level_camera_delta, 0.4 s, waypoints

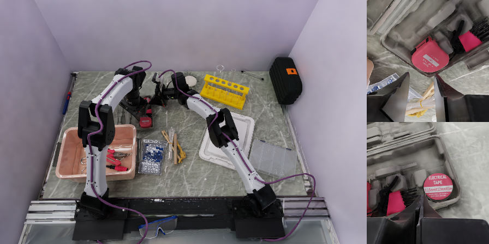R -146 926 678, -96 27 5, 10 16 98, 0. L -182 886 568, -11 99 4, 59 3 80, 34. Camera 965, 2 86 52, 100 -2 0

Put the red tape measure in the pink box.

R504504502498503497500 L513502501501502496501
